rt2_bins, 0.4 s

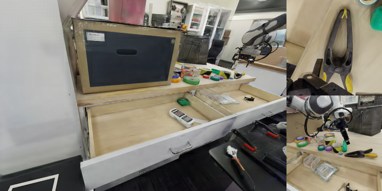R 602 -528 114, 14 -28 -95, 90 44 0, 85. Camera 32 710 309, 77 -42 -47, -43 -90 9

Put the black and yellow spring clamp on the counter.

0 128 128 128 128 128 128 0
